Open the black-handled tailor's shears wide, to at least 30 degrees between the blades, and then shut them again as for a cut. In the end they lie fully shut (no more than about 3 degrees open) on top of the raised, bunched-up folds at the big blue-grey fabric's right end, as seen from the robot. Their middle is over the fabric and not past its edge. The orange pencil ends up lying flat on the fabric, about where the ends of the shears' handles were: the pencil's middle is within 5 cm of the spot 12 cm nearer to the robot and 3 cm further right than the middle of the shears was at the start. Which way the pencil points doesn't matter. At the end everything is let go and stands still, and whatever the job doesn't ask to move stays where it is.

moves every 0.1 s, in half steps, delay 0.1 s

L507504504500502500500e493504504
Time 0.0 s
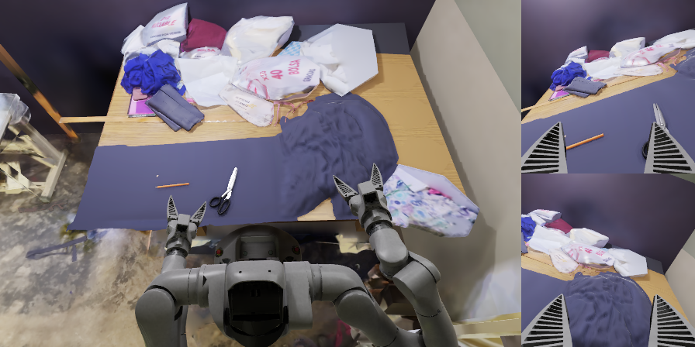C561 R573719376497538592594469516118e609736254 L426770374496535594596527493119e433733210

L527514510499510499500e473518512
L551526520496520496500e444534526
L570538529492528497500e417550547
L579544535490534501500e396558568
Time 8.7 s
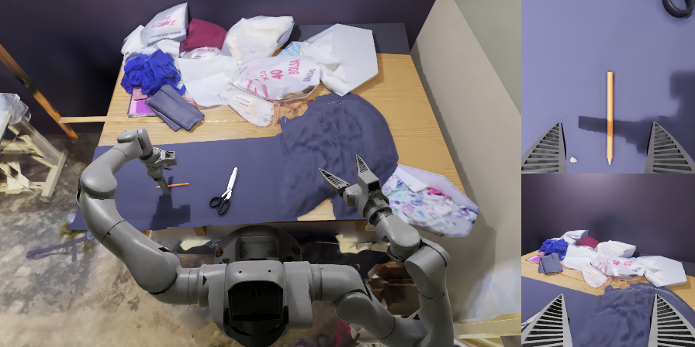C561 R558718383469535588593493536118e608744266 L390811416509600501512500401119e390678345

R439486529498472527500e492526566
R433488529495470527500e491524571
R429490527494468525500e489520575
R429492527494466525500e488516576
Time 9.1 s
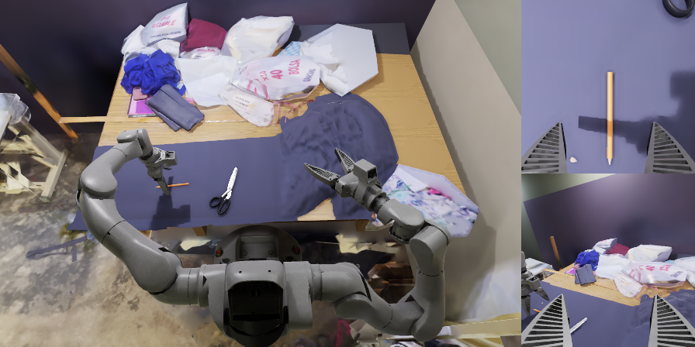C561 R544717389444530578583513555118e606749279 L390811416509600501512500401119e390678345

R425496523493466524500e485514576
R422500520490466521500e485508579
R421506516487464518500e486502580
R423514513486464517500e486498578
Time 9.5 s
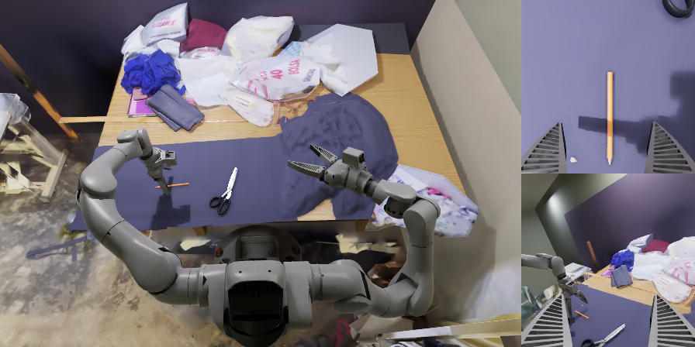C561 R527719392422524558562531572118e602752294 L390811416509600501512500401119e390678345

R426520510484466513500e485496573
R429526505483466511500e485490573
R435532502482466507500e486486569
R441538499480470503500e486482566
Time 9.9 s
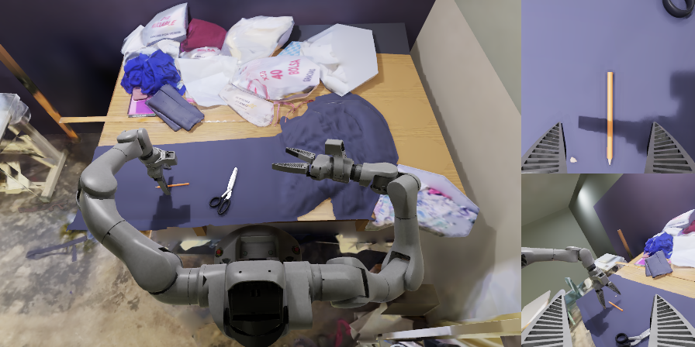C561 R510726393408522532538547580118e599752308 L390811416509600501512500401119e390678345

R449540496480472500500e488480562
R458546494479474498500e489480555
R469548494477476497500e491478551
R479552493479480495500e494476545
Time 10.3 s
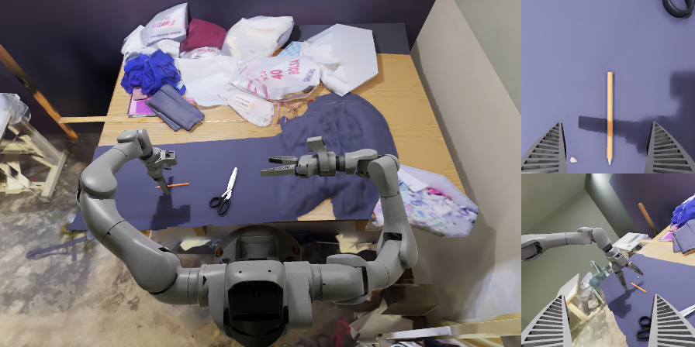C561 R499738390403525507521560577118e596749319 L390811416509600501512500401119e390678345

R487550493480482494500e495476541
R496550493480484491500e495474538
R503546497482488490500e497474537
R510544499482490490500e500474531
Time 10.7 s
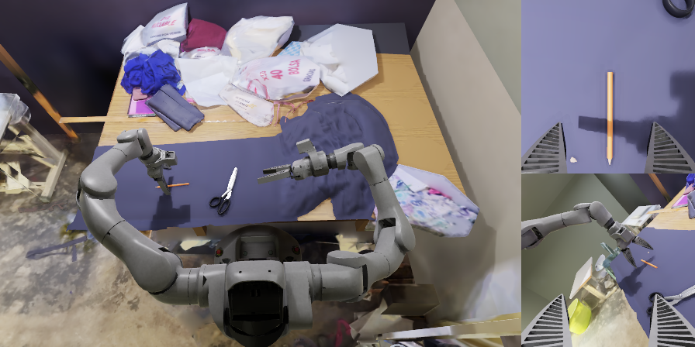C561 R496750387405529490515572568118e595745327 L390811416509600501512500401119e390678345

R514542497483492491500e500476525
R518534499486494491500e501478521
R520530500487496490500e500480520
R518524502489496491500e500482517
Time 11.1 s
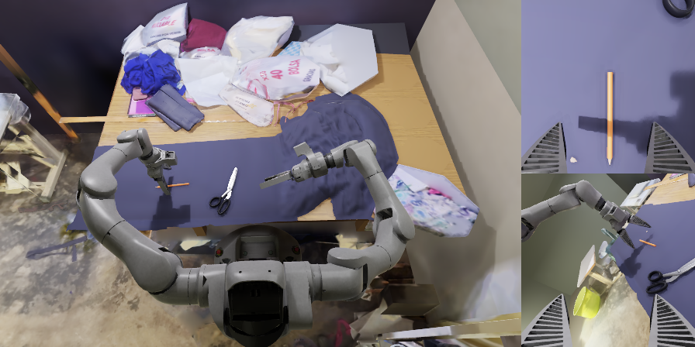C561 R498760385408533480515579560118e595741331 L390811416509600501512500401119e390678345

R516518502492498494500e501486513
R513510504496500496500e503490509
R510508502e501494504
R506504503e500496503
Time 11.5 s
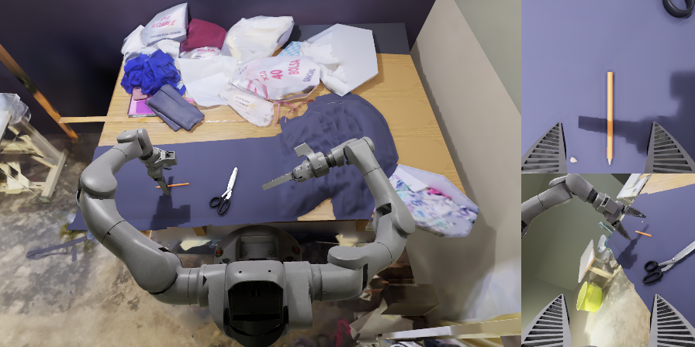C561 R501763385409535476517581555118e595739333 L390811416509600501512500401119e390678345

hold
hold
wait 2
R494502500500498500500e496498507
R475510502503494500500e484502515
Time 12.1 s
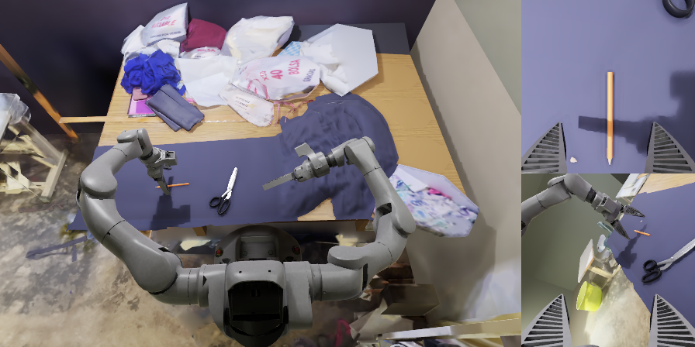C561 R501764385410536476518582555118e594739334 L390811416509600501512500401119e390678345

R446518505510488499500e467504529
R419524503517480500500e450506540
R394530500521474499500e434502550
R374530491528468498500e421496557
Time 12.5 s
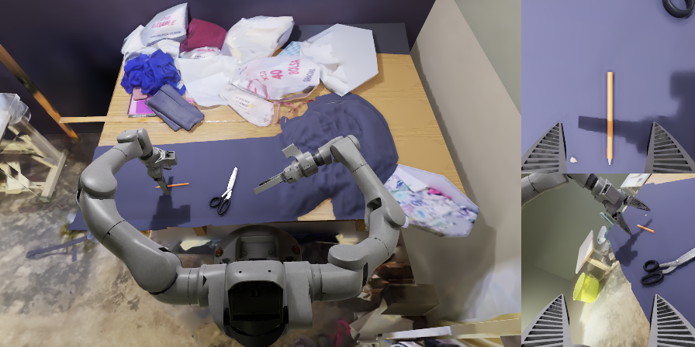C561 R490770384413539469513577562118e587739339 L390811416509600501512500401119e390678345

R360534485537460495500e410486562
R355542474541454493500e397474564
R356544467548448489500e390462562
R369550463554442487500e385452556
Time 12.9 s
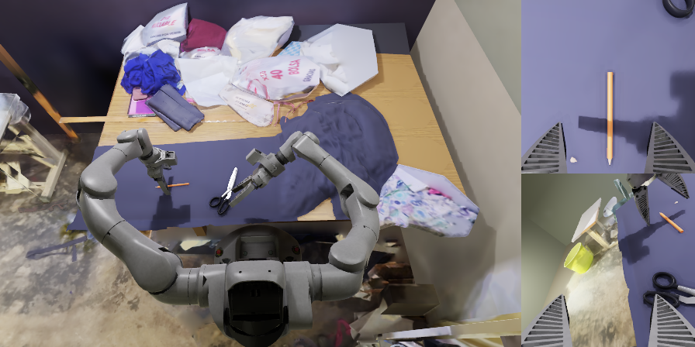C561 R464782379428554457496560580118e570736350 L390811416509600501512500401119e390678345

R386552463558436485500e383440549
R410556473562434481500e388432539
R434556489564434480500e394428528
R457554508564432477500e399426517
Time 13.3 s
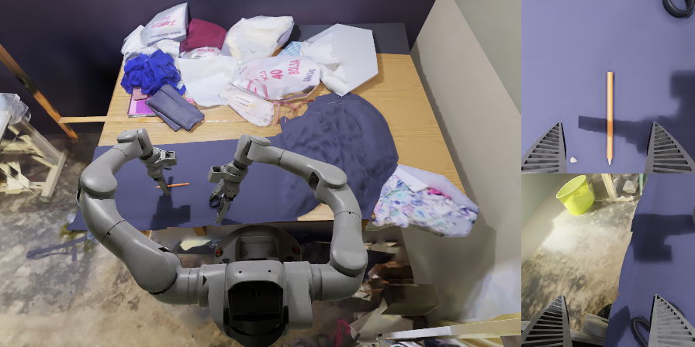C561 R446798372458580458463528589118e548726359 L390811416509600501512500401119e390678345

R478546529563434475500e408426509
R492532547560438475500e418430502
R502520559554442475500e429436496
R506508564547450477500e439446492
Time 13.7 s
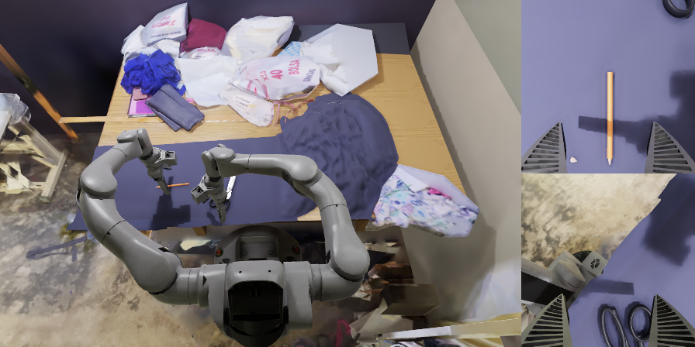C561 R446810379490598485429504570118e531713361 L390811416509600501512500401119e390678345

R505498562537460481500e452456491
R504494550527470485500e465466492
R498492533517482492500e477478494
R493494513507492499500e492490497
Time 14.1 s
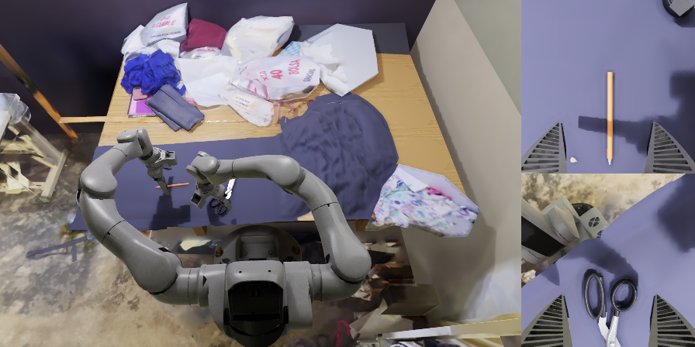C561 R449811390505600507414501551118e523705359 L390811416509600501512500401119e390678345

R494496503
R496498501
hold
hold
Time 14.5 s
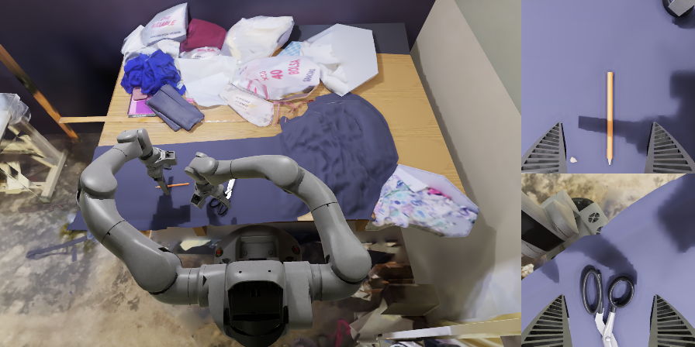C561 R448810391505599509413500549118e522704359 L390811416509600501512500401119e390678345

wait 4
R500502500500500500460
R501504499500500500460
R503506497500500500460
R504506496500500500466
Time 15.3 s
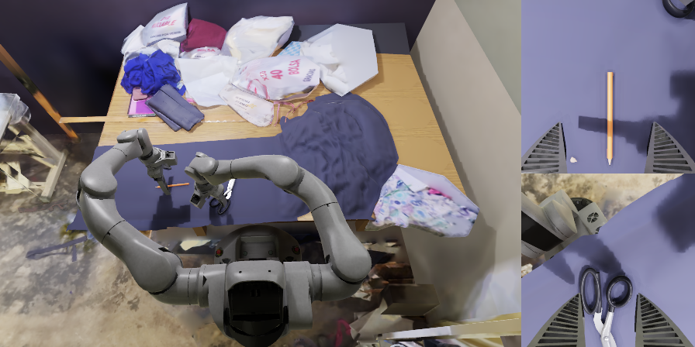C561 R448810391504599510412499548065e522704359 L390811416509600501512500401119e390678345

R506508497501500499476
R507508499501502499495
R506506500
R506506497e499490501
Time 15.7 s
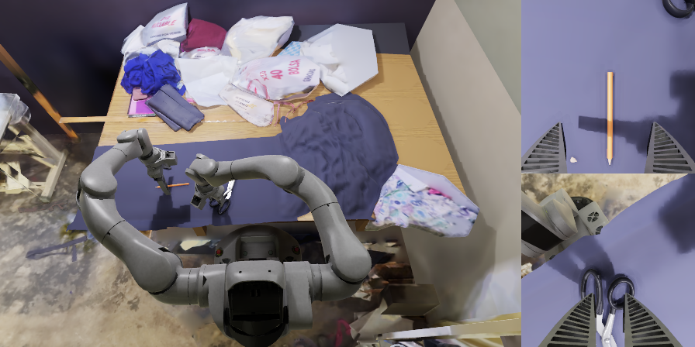C561 R448811390505599510412499548039e522704359 L390811416509600501512500401119e390678345

R506510500e499492501
R500506500
R500508497
R502510493
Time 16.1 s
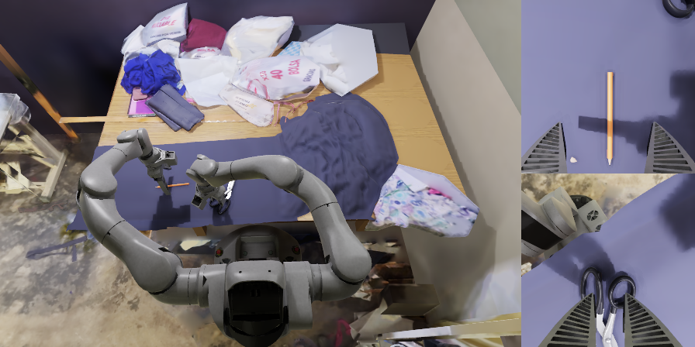C561 R449812391505599511413499549039e522703359 L390811416509600501512500401119e390678345

R500512492
R500514492
R500514492
R502514493
